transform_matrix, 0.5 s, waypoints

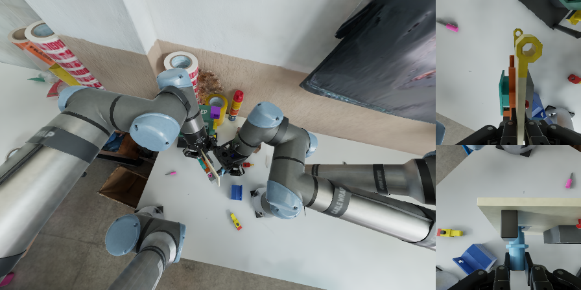R 169 -80 214, -23 28 -93, 91 41 -10, 21. L 226 0 251, -34 -17 -92, 40 -92 2, 8. Camera 69 6 762, 37 -13 -92, -15 -99 7
right matrix: -0.349 0.908 -0.232 0.169 0.870 0.406 0.280 -0.080 0.348 -0.104 -0.932 0.214; gripper: 0.021
left matrix: 0.849 0.401 -0.343 0.226 0.365 -0.916 -0.167 0.000 -0.382 0.017 -0.924 0.251; gripper: 0.008

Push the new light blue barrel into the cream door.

right matrix: -0.327 0.911 -0.250 0.163 0.861 0.397 0.319 -0.071 0.390 -0.111 -0.914 0.211; gripper: 0.000
left matrix: 0.849 0.401 -0.344 0.226 0.365 -0.916 -0.167 0.000 -0.382 0.016 -0.924 0.251; gripper: 0.000
